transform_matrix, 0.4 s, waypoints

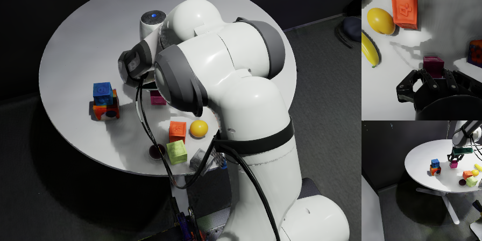R 641 25 51, 1 0 -100, 37 93 1, 47. Camera -75 213 1025, 50 -19 -84, -35 -94 0
matrix: -0.928 0.372 0.014 0.641 0.372 0.928 0.000 0.025 -0.013 0.005 -1.000 0.051; gripper: 0.047

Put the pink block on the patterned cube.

matrix: -0.992 0.128 -0.005 0.503 0.128 0.992 0.003 -0.042 0.005 0.003 -1.000 0.134; gripper: 0.007
